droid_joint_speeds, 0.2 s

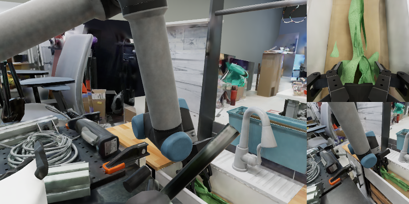R joints -191 -26 103 -174 -117 71, 581 -93 49, 0 -47 -88, -99 -10 5, 60. Camera 138 -472 505, 55 79 -28, 82 -57 0

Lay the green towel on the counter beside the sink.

[0.00, 0.05, -0.03, -0.02, 0.00, 0.00, 0.30]
